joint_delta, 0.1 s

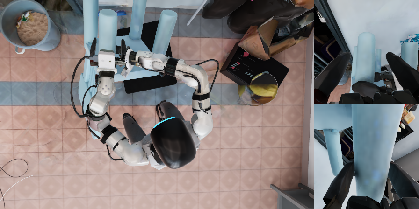R joints -116 -38 112 20 -17 -1 -12, 407 79 965, 55 79 -26, -44 54 72, 64. L joints -82 35 -6 -5 -71 74 27, 408 51 1064, 87 -43 -24, -46 -88 -10, 82. Camera 214 33 1801, -8 -6 -99, -41 -91 9

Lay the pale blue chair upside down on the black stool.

R500500500500500500500459 L452498494559483545511501
